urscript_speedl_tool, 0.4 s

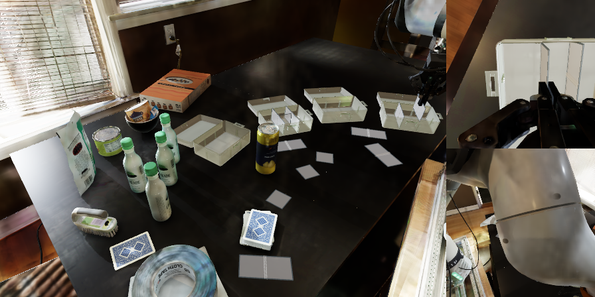R 648 455 833, -2 100 -1, -95 -1 32, 5. Camera 546, -2 60 80, 100 3 0

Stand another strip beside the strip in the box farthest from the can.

speedl(in_tool([0.001, 0.000, 0.013, 0.00, 0.00, 0.00]), a=5)
rq_move(255)
